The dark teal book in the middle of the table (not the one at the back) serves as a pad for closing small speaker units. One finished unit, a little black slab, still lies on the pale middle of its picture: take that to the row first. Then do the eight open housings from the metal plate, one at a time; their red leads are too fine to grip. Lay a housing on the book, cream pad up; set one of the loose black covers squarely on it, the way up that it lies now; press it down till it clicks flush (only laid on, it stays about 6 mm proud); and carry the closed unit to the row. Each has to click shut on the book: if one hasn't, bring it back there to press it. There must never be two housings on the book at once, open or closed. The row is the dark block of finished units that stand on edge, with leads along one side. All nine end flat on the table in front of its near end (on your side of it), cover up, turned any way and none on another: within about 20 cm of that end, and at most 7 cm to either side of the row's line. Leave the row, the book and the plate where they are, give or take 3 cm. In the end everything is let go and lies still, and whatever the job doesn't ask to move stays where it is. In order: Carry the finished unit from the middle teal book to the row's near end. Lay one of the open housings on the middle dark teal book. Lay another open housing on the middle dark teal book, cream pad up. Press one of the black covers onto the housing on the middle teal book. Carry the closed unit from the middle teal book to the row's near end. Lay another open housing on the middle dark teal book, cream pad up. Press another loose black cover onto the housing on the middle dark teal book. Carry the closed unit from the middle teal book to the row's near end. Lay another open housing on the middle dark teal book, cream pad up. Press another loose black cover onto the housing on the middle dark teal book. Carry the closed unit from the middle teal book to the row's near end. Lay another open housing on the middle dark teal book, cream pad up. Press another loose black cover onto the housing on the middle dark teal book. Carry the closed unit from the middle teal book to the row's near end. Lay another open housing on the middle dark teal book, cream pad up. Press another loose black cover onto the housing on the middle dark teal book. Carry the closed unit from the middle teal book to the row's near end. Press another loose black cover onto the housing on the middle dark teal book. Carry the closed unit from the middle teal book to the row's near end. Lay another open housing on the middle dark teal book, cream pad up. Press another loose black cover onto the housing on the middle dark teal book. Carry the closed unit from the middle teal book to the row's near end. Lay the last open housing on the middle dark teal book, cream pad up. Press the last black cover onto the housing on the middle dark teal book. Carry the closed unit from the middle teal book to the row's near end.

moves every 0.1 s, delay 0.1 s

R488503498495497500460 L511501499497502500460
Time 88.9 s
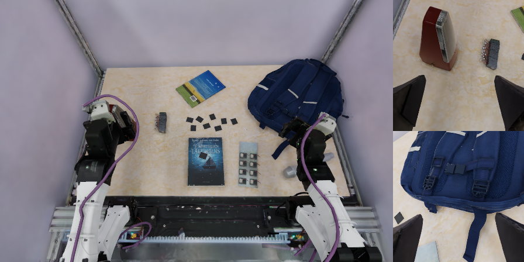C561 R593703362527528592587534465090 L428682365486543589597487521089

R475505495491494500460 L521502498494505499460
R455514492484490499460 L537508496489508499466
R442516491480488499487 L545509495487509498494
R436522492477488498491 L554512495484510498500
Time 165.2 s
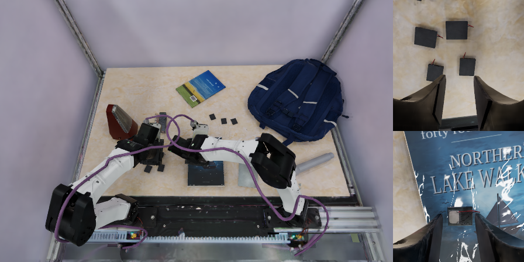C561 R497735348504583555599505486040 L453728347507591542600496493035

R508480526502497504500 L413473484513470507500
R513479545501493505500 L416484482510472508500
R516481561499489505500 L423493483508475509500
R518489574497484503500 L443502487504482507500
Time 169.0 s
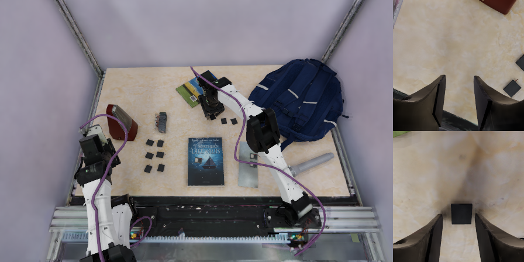C561 R514740406485593533595505531040 L411714346472574561591500542035

R503514500497500498500
R503515500497500498473
R503516499497501498473
R502514500498501499479
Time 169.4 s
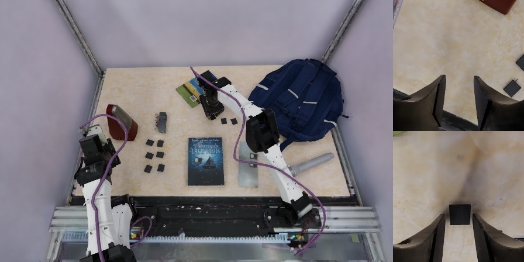C561 R515740406486594532595504531027 L411714346472574561591500542035

R501512499498501499492
R500504501499501500492
R499497502501500501491
R494473496505496504490
R489450489509491506490
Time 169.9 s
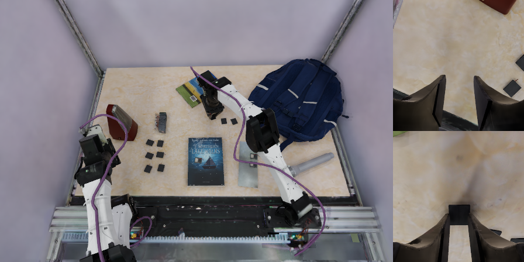C561 R515740406486593532595504532022 L411714346472574561591500542035

R484444472510481507490
R475438462512473508490
R463447448513464508490
R455460438512457508490
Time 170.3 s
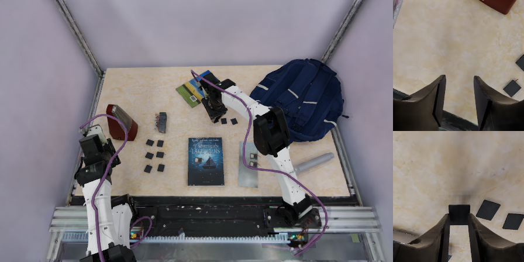C561 R516732396481593531589503545022 L411714346472574561591500542035

R455478429508454505490
R458488427506452504490
R461490430506453504490
R464490430505454504490
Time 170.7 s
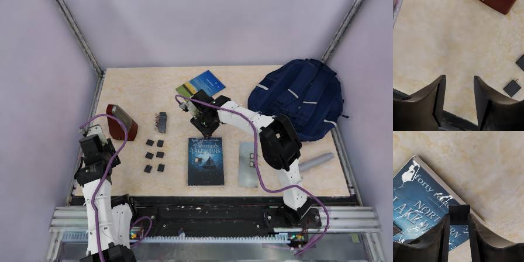C561 R505730374468592522562503578022 L411714346472574561591500542035

R468489438504459504490
R470491444503463504490
R477494460502473504490
R484496472501481503490
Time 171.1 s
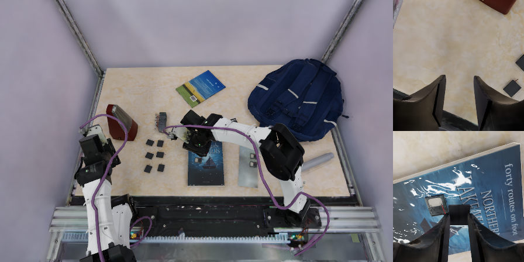C561 R497732355464593507527503596022 L411714346472574561591500542035

R488492486501489504490
R490489494502494505490
R490488496502496505490
R491488496501497505490
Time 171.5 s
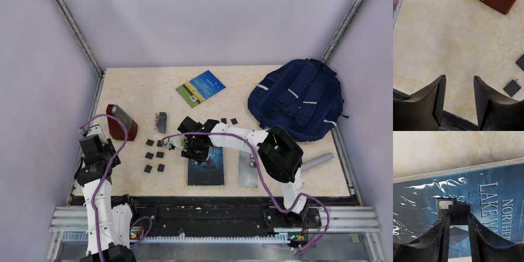C561 R496734351464593503517503599022 L411714346472574561591500542035

R490487496501497505490
R490487496501497505490
R491487497501498505490
R492488498501499504490
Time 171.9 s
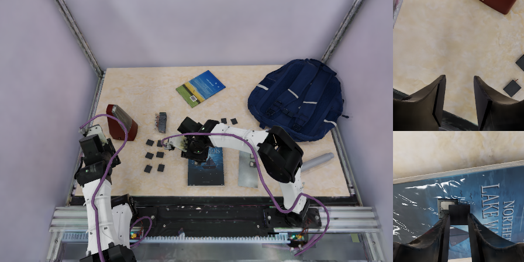C561 R495733350463593503515503599022 L411714346472574561591500542035

R495492499
R498498500
hold
hold
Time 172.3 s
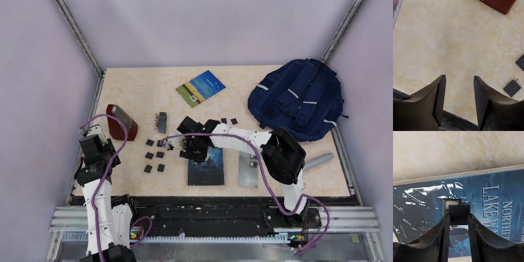C561 R493730350460592503514502599022 L411714346472574561591500542035

hold
R500496500501500501490
R499492499501500502490
R500492498
R500493496
R502501494
R504509492499500498490
R505511492498501497490
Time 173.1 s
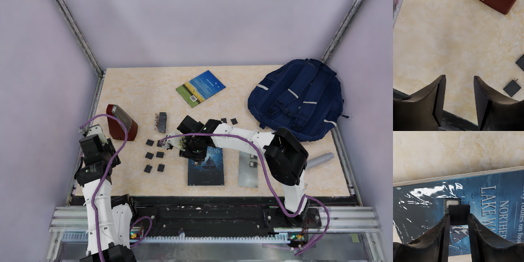C561 R492728349458591504513501599022 L411714346472574561591500542035

R505509495498501497490
R504507497
R505507498499502498490
R505507498499502498490
R505508497499502498490
R505507498
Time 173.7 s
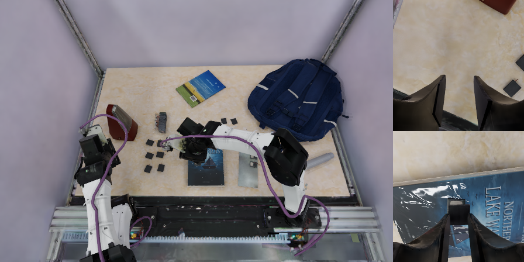C561 R493729348459591504513502599022 L411714346472574561591500542035

R503505499
R501502500
hold
hold
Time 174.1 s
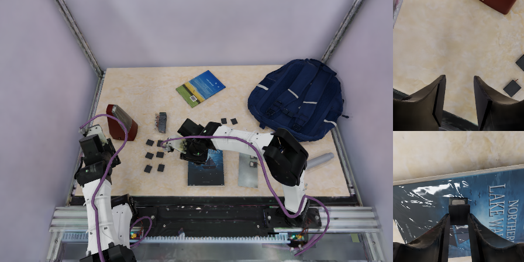C561 R493730348459591503514503599022 L411714346472574561591500542035

hold
hold
hold
hold
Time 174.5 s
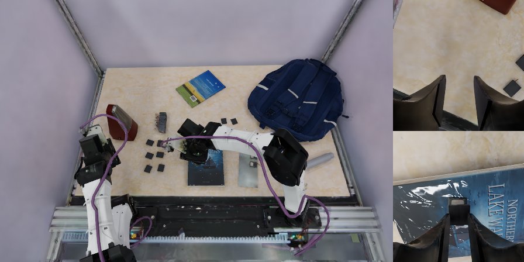C561 R494730348460591504514502599022 L411714346472574561591500542035

R501503499499499499490
R502506499
R502508498498499498490
R502511498498499497490
R502513498498499497490
R503515498497499496490
R503516497497499496490
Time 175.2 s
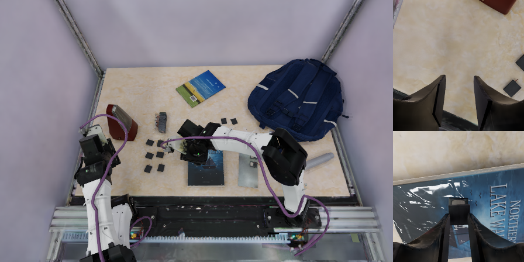C561 R494732347461592503514503599022 L411714346472574561591500542035

R503516497497499496490
R503516497497499496490
R504518497497499495490
R504520496496499495490
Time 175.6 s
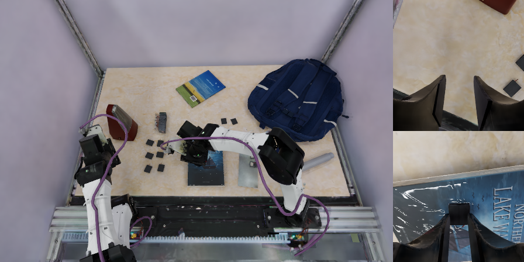C561 R494735347463593502514504599022 L411714346472574561591500542035

R505522496496499494490
R506524496496499494490
R506526495495499493490
R505522496496499494514
R504517497497499495500
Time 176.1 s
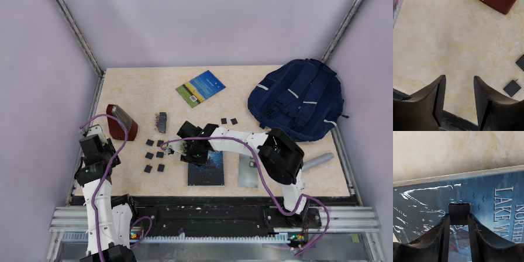C561 R494735347463593502514504599022 L411714346472574561591500542035

R502508498498499498490
R500500500500500500480
R500500500500500500483
R500500500500500500491
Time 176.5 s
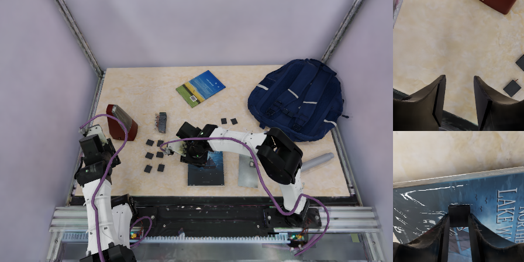C561 R494736346464593501514504599022 L411714346472574561591500542035

R500500500500500500491
R499493501501500502491
R498486502502500503490
R497482502503500504490
R497479503503500505490
R497480502503500505490
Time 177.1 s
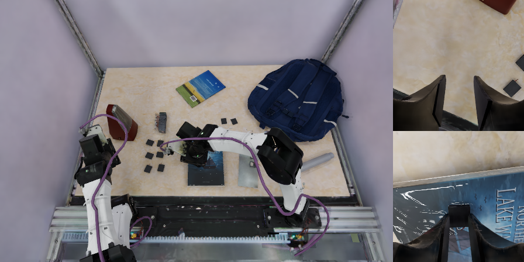C561 R494735347463593502514504599022 L411714346472574561591500542035

R498485502502500504490
R499490501
R499493501
R499493501
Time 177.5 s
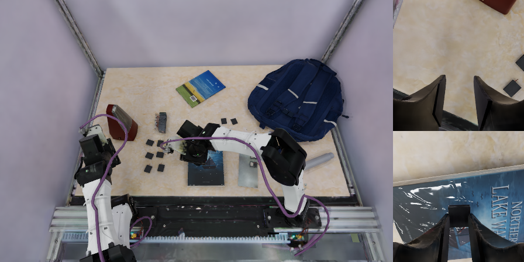C561 R494732347461592503514503599022 L411714346472574561591500542035

R499493501
R499493501
R499494501
R499496500
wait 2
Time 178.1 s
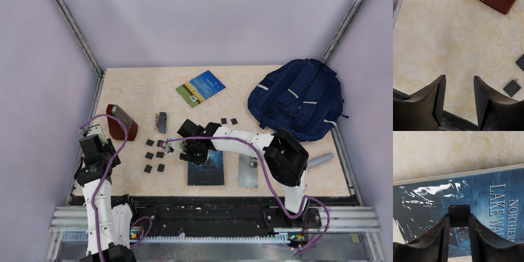C561 R493730347459591504514502599022 L411714346472574561591500542035

hold
R488499507500501501490
R477498514500503501490
R457498526500506502490
R443501534500508502490
R442511535498509500490
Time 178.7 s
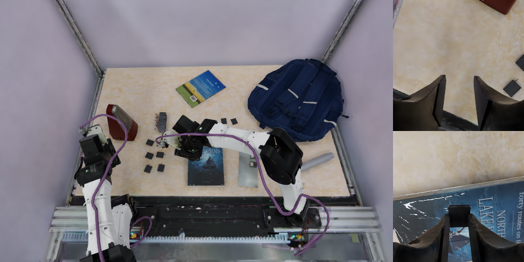C561 R485727353456589507517501599022 L411714346472574561591500542035

R448518531497510497490
R461525523496509495490
R472529516495508493490
R488529506495505491490
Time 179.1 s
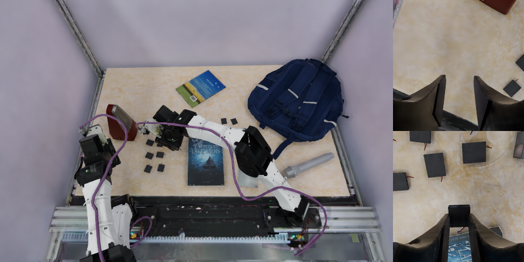C561 R467730365453587511525501597022 L411714346472574561591500542035

R496526501495504491490
R505526495495502491490
R508525493496501492490
R507525494497501492490
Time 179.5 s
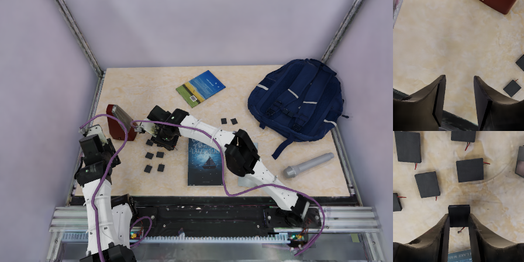C561 R464735367457590509528504596022 L411714346472574561591500542035

R506526495497501493490
R506526495497500493515
R505522495498500494515
R503512497499500496513
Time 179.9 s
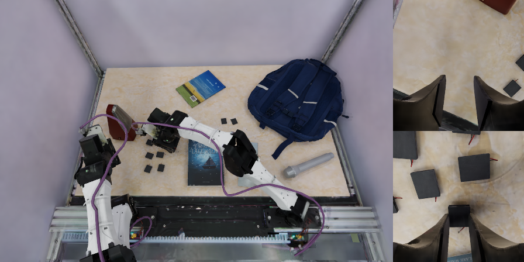C561 R465739366460591507528505596029 L411714346472574561591500542035

R501505499
R501501499501500498500
R500497500501500499500
R503477501503503503500
